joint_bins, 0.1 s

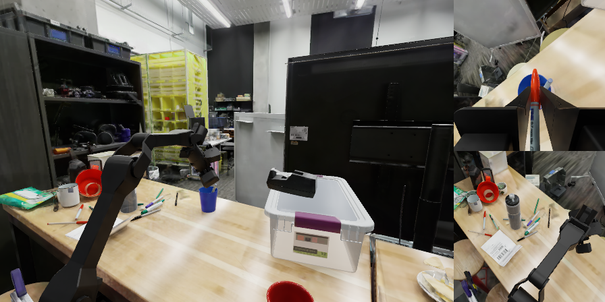R joints 11 127 122 -42 4 46, 583 98 167, 68 5 -73, -43 -78 -46, 9. Camera -113 -427 442, 83 52 -19, 53 -85 0

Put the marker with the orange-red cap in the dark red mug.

110 112 124 109 123 146 0
